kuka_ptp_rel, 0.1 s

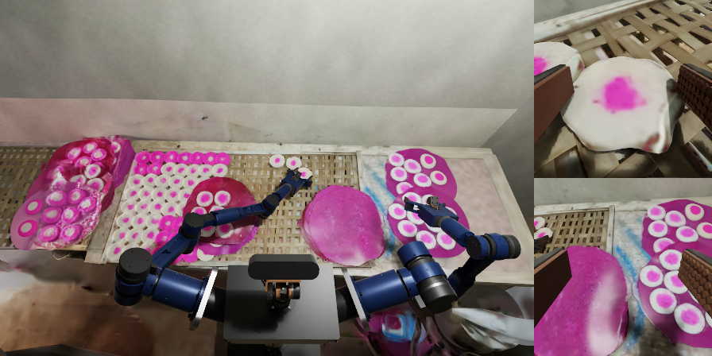R joints -100 80 149 -99 117 4, 318 -506 354, 76 3 -65, -2 -100 -7, 75. L joints 22 109 -29 10 22 -104, 632 -152 31, 72 -52 -46, -58 -82 1, 75. Camera -188 32 1352, 51 0 -86, 1 -100 0

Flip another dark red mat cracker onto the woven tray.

L: PTP_REL {A1 0.04, A2 -0.18, A3 -0.13, A4 0.04, A5 -0.22, A6 -0.26}
L: GRIP(75.2)
